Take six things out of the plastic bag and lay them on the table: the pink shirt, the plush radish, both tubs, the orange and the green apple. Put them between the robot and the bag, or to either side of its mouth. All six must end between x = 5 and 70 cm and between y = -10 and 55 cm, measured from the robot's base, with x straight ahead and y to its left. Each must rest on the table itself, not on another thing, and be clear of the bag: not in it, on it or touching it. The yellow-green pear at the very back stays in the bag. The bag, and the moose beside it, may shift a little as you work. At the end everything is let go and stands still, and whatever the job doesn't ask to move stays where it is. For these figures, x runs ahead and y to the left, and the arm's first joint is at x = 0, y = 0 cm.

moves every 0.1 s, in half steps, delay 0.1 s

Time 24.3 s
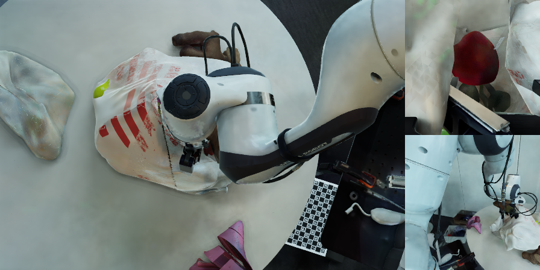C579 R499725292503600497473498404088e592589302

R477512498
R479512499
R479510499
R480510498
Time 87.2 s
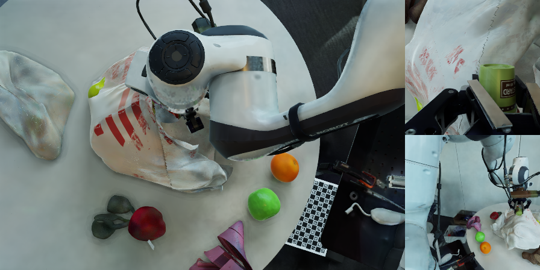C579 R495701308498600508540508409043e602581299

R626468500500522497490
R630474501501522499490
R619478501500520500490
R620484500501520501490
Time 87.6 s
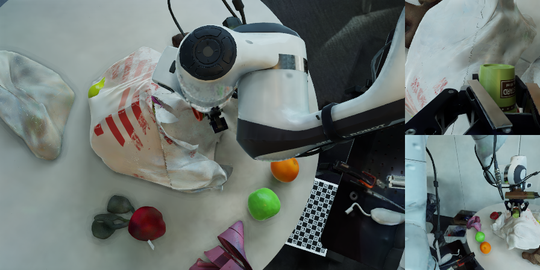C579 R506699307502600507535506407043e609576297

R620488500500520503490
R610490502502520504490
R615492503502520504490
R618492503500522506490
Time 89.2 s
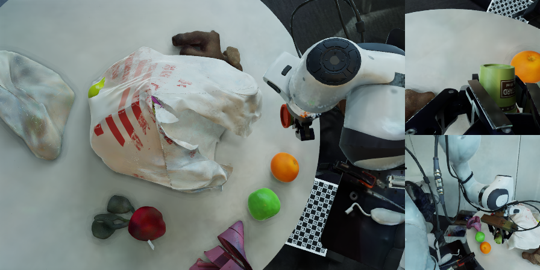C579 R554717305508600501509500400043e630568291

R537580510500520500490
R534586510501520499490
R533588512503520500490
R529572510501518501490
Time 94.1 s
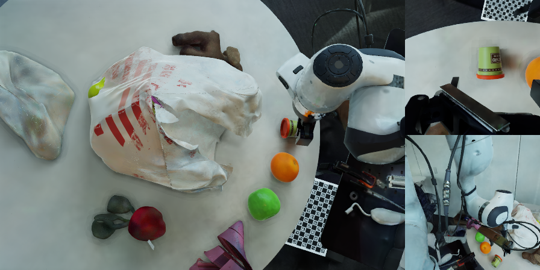C579 R559728308507600500487501401087e622571296

R471402493500514506500
R450400492499516507500
R432398491499520507500
R412414489499522507500
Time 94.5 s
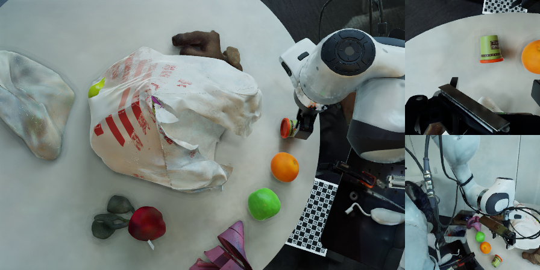C579 R555714310504600502479503402088e633568289

R403434486497522506500
R420460483496516504500
R417478486496514502500
R409490489496514502500
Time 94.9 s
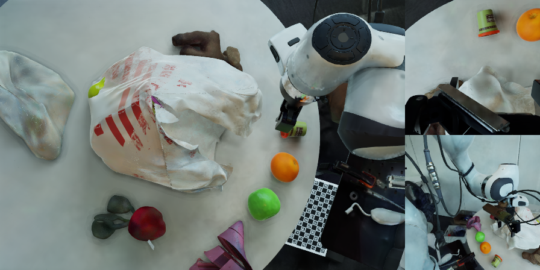C579 R545703311500600504470504405088e636567288

R395496492496514502500
R387502496496514499500
R384504496496516499500
R382506497496516499500
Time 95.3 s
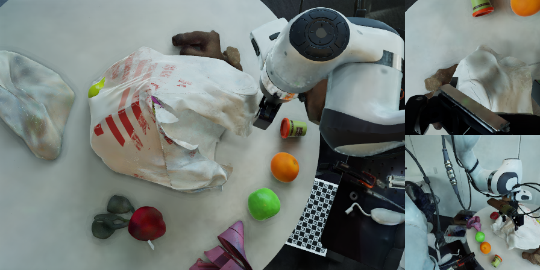C579 R533700312497600505463504407088e631568290

R382508497497516500500
R384508496497514500500
R387512493497514500500
R386516490494514500500
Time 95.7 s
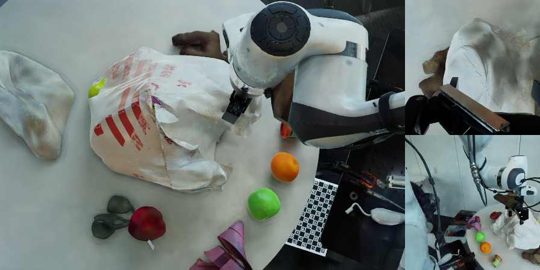C579 R518698314495600507454504411088e621571295

R385528489496516502500
R385538489497516500500
R388554491497516500500
R391568491497516500500
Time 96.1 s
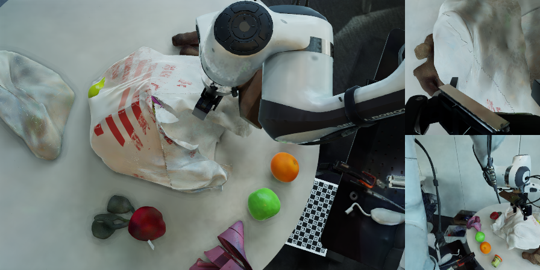C579 R506698315493599508448503415088e613574298

R396584494497518500500
R402594494499518501500
R422578490499512501500
R423582489497510503500
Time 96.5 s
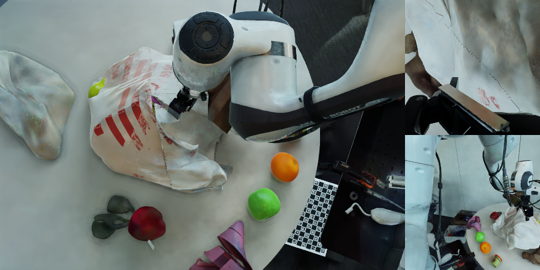C579 R496706316493599509441503420088e602581302

R420584489499512504500
R433570490499510504500
R429578488499510504500
R425586490499512504500
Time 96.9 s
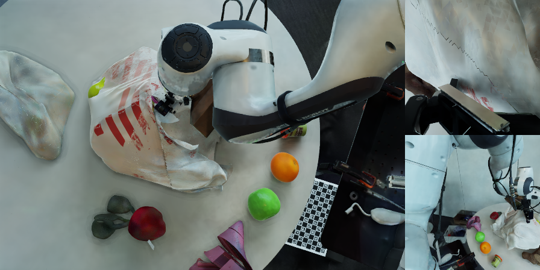C579 R489714317492599510436503423088e594587304

R418596492500514506500
R415600492500514506500
R429586488502510504500
R434580488500508503500
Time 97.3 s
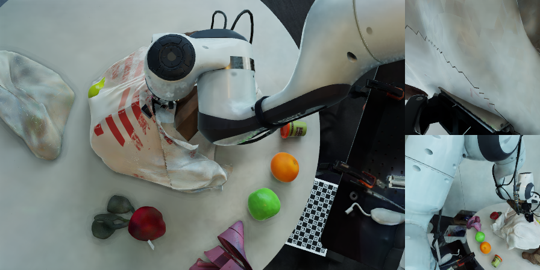C579 R481723318491599511431502428088e587594304

R440570488500506503500
R444564489500506503500
R450560489500506503500
R458554486
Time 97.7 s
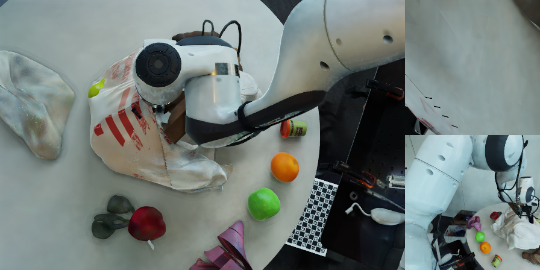C579 R476729319490599512428501431088e582601304

R463550484
R465548484500502503500
R467548486
R470548486500504503500
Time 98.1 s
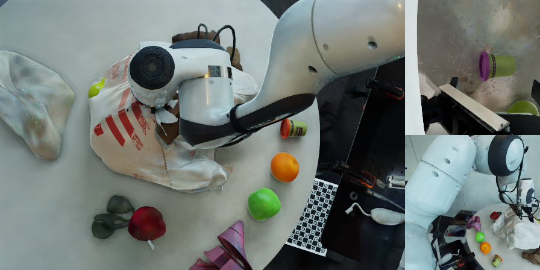C579 R473732319490599512427501432088e579605304

R470548486
R471546484
R474542484
R477538484
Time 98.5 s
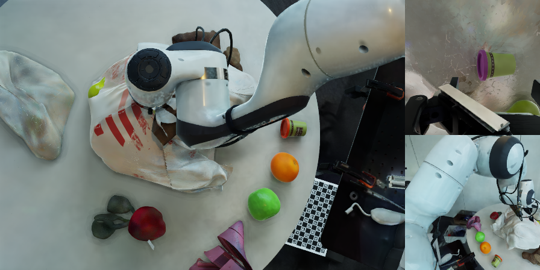C579 R471734319489599513425501433088e578607304

R480536484
R482534484
R484532482
R484532482
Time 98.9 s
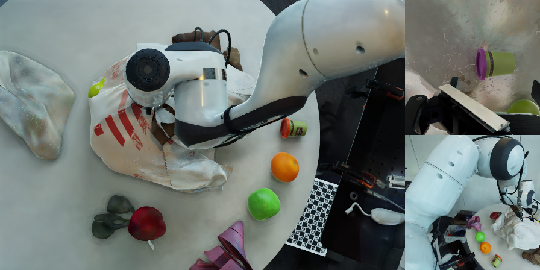C579 R470735319489599513425501433088e577608304

R485530484
R488522489
R493510496
hold
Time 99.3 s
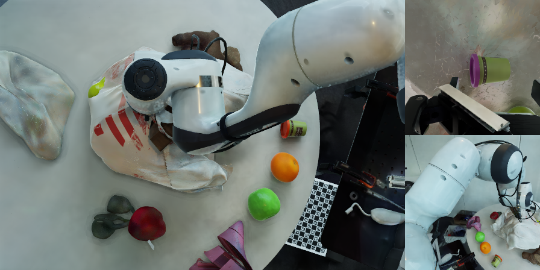C579 R469739317489599513426501433088e575611303

R500494503
R503494500
R506496497
R506498497
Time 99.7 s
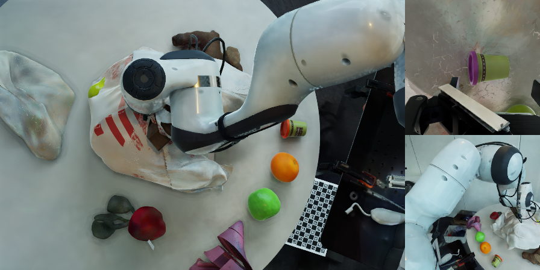C579 R468739318488598513426500433088e575612303

R506498497
R506498497
R506498497
R506498497
R507498498
R507498498
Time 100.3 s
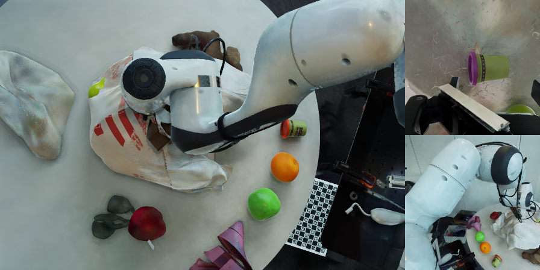C579 R468739317489599513425500434088e575612303

R507498498
R507498498
R507496498
R504496498
R504496498
R503496500
hold
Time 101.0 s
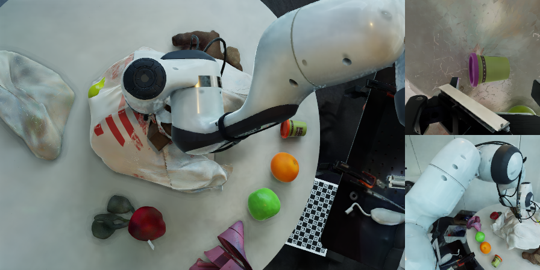C579 R468739317489599513425500434088e575611303

hold
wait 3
R497518503500498500500
R496536507500496500500
R492552509
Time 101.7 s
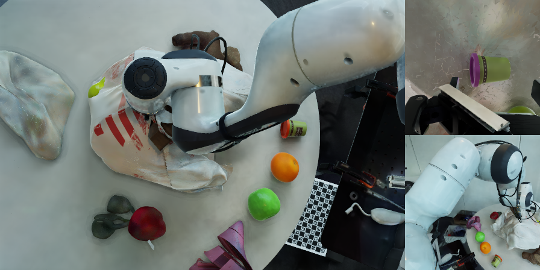C579 R469739317489599513426500433088e575611303

R485564510
R479570511
R469572512
R465570514503498506500
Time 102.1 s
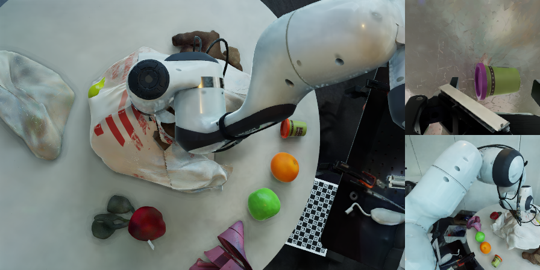C579 R471747318491599512426501432088e573615304

R464566515503498506500
R465550514503498506500
R468534511503498506500
R469522510503498506500
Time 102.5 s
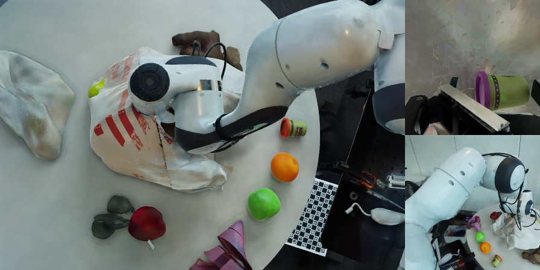C579 R470752318491599511427501432088e572619304

R471516508503498506500
R472514509503498506460
R475516509504498504460
R479516508504500504460
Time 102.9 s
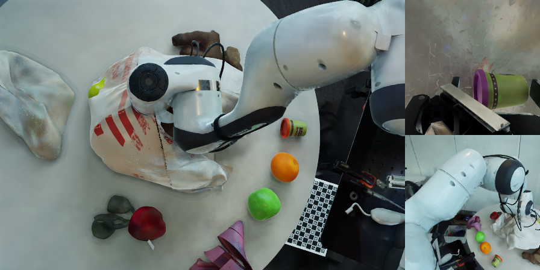C579 R469753319490599511427500432075e571621304

R485512505503500503460
R490508502503500503460
R496504502503500500460
R500504500503500500460
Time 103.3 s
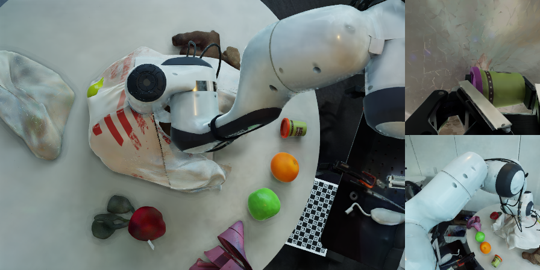C579 R467754320488599512427500431059e570623304

R503504500501500499460
R503504500
R504504501
R504504501
R504504501
R506480500
R506456500
R514426502
R523398502
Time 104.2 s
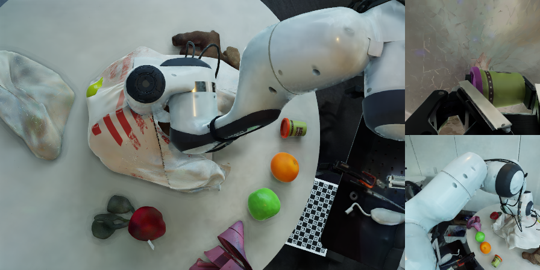C579 R465753320487598513427500431059e571622304

R541380503498496496490
R562374501497492492490
R582378500495488490490
R595384498494486489490
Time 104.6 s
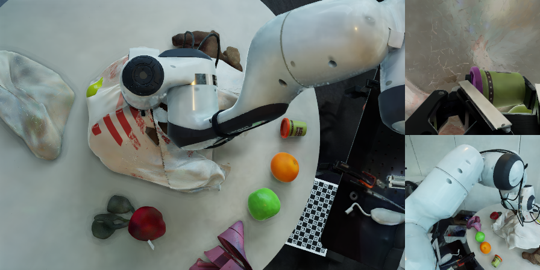C579 R465742321486598514429500430059e573615304

R603388495494486489490
R607392493494484489490
R610392490493484490490
R611392489491484489490
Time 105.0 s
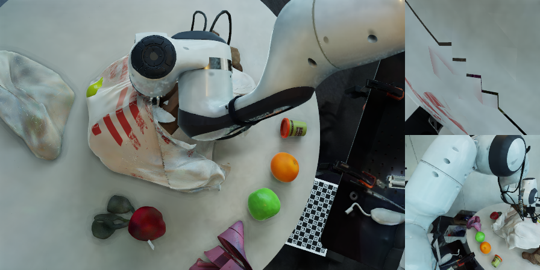C579 R474728323488598512434501425059e582602306

R613392490491484489490
R611390489491484489490
R613392487493484490490
R613392487493484490490
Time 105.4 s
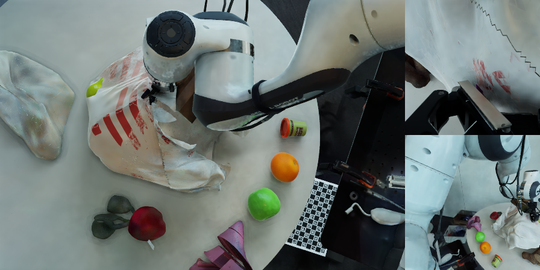C579 R482717325489599510439501421059e590592306

R618398487493484490490
R621404487493484490490
R627418490494484492490
R630430490495484490490
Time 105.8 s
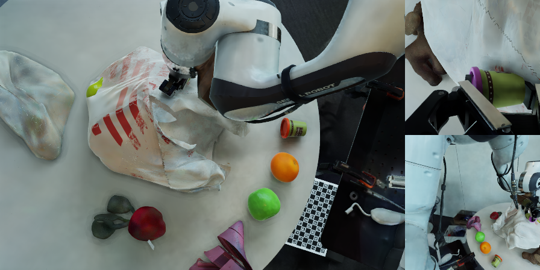C579 R494703326492599507446501416059e602582304

R634446491495484490490
R637458491494484492490
R637472491494484492490
R640480491496484493490
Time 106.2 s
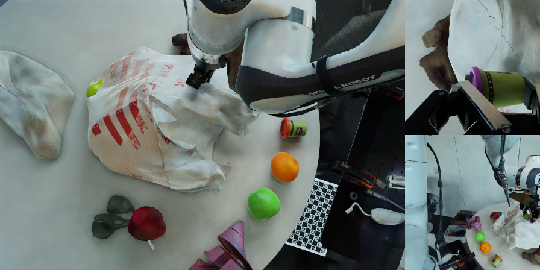C579 R505699327494600505452502413059e610576302

R638486492496484493490
R637490491496484496490
R634492494496484496490
R631492497496486499490
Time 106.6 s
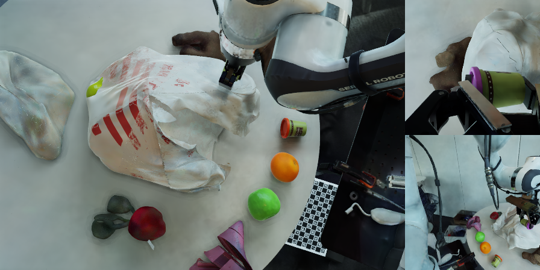C579 R521700328499600503459502409059e619572299

R630492498497486500490
R629494500497486500490
R629496500497486500490
R629500500497486500490
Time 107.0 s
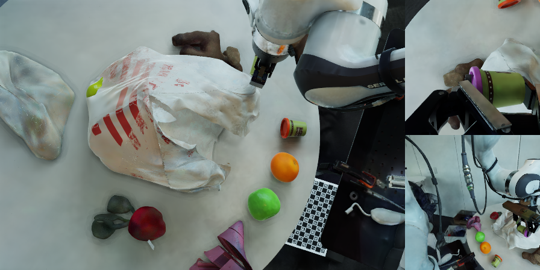C579 R535702329501600501465501406059e627569296

R624514498497484500490
R619526499497484500490
R593522494497486500490
R578536493497486500490
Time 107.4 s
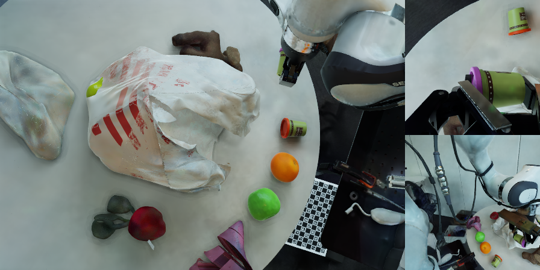C579 R550706331503600499473500404059e632568294

R566550493497486500490
R555546494497488500490
R545560496497488497490
R535570497497488497490
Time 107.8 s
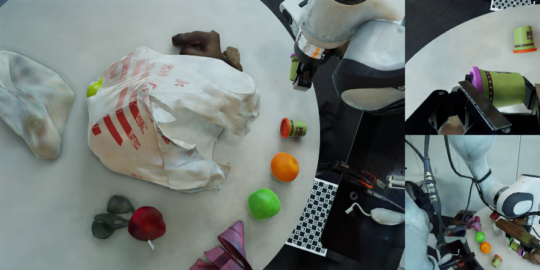C579 R557714330504600498479499402059e631569296

R531578499497488497490
R530584500498488496490
R528584502498486496490
R527582503498486496490
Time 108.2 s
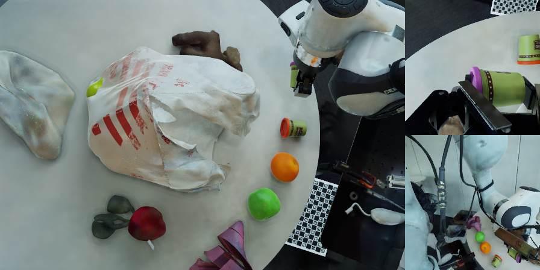C579 R559724330505600497484498401059e624571300

R524578503498486496490
R520576505498488496490
R514574505497490497490
R510572504499492499490
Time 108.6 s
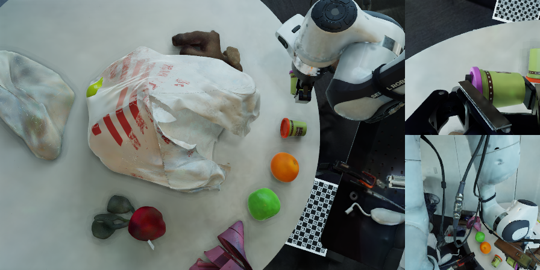C579 R562738330507600497490498401059e613577308

R507552504499494499490
R507546501
R504538501
R506534500
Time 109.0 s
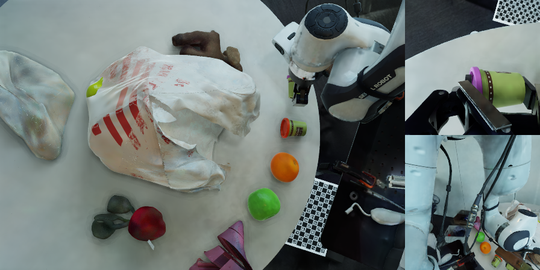C579 R562746330508600496491497400059e606582313

R504526498
R506522497
R504516498
R506514497
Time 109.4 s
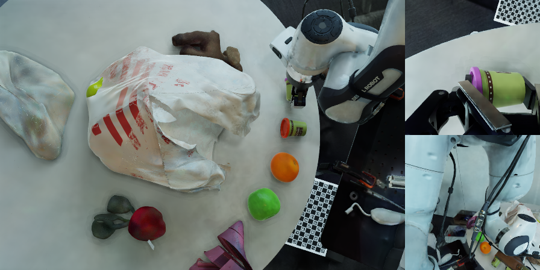C579 R562752330508600496492496400059e601586315

R506512497
R506510497
R506508497
R506502497
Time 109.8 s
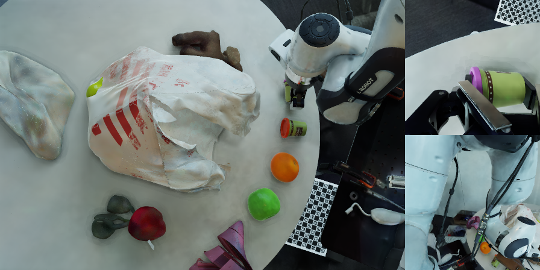C579 R562755331508600496493497400059e599588316

R506500497
R506500497501500501530
R506500497501500501530
R506500497500502500530
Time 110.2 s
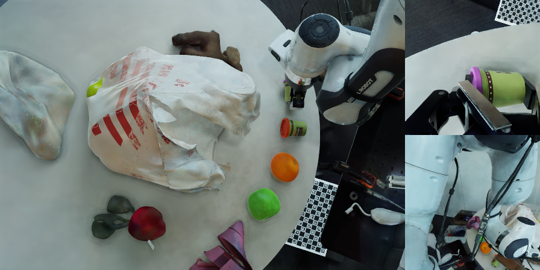C579 R562755331508600496493497400062e598588316

R507500496500502500522
R506496497500502500512
R504494498
R504492498
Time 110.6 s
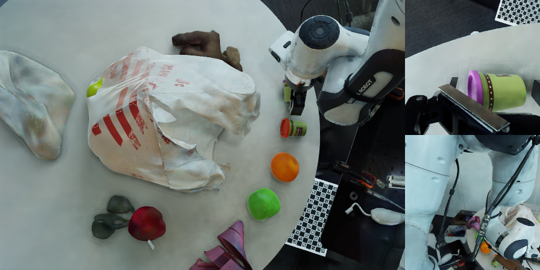C579 R562756330508600496493497400088e598589316

R504492498
R504492498
R506492500
R506492500
R504492498
R504492498
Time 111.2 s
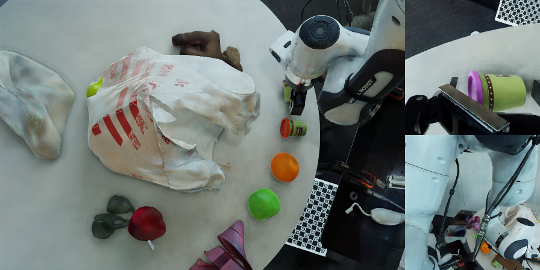C579 R562756330508600496492497400088e598589316

R501494499
R501496499
hold
hold
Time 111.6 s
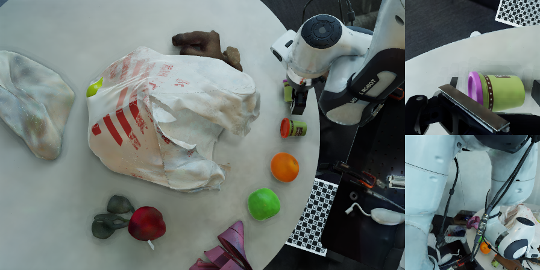C579 R563755330508600496492497400088e599588316

R498482496
R498464496
R497442494
R501428493
